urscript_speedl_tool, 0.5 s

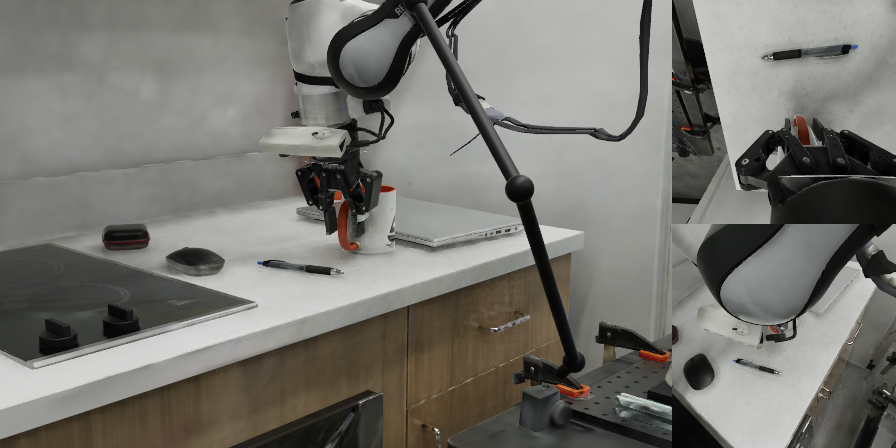R 13 270 1326, 12 98 17, -83 0 56, 41. Camera 316, 0 20 98, 100 0 0

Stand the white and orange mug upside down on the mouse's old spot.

speedl(in_tool([0.000, 0.000, -0.001, 0.00, 0.00, 0.00]), a=5)
rq_move(127)
